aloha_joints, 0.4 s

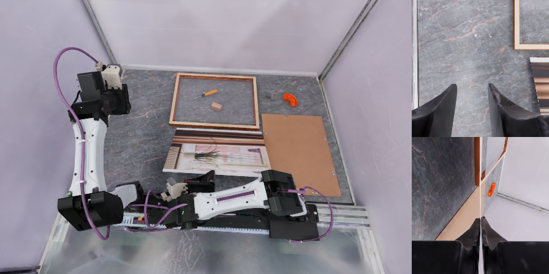R joints 99 118 93 -83 62 20, 90 23 168, 89 0 -45, 45 2 89, 1. L joints 14 64 69 -47 10 9, 299 354 268, 76 0 -65, 1 -100 0, 37. Camera -166 33 910, 48 2 -88, 6 -100 1
[0.244, 1.110, 1.207, -0.816, 0.174, 0.154, 0.44, 1.732, 2.066, 1.620, -1.449, 1.081, 0.345, 0.02]

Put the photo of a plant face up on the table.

[0.244, 1.110, 1.207, -0.816, 0.174, 0.154, 0.44, 1.730, 2.128, 1.511, -1.312, 1.087, 0.381, 0.00]
